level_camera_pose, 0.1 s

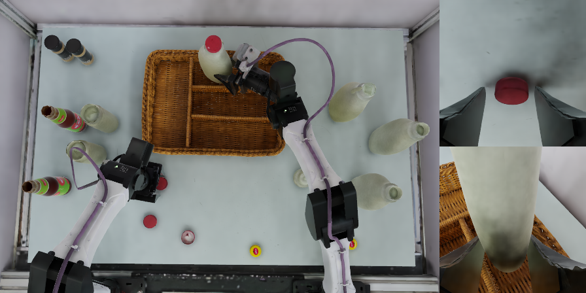R 7 897 306, -85 19 50, 51 0 86, 43. L -179 993 -1, 0 100 -4, 19 4 98, 54. Camera 1008, 0 99 11, 100 0 0
R502724327415519550551500586043 L455748250500600496519504598054

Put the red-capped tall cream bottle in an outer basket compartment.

R501727325415518550551501586030 L456749250500600498521502598055
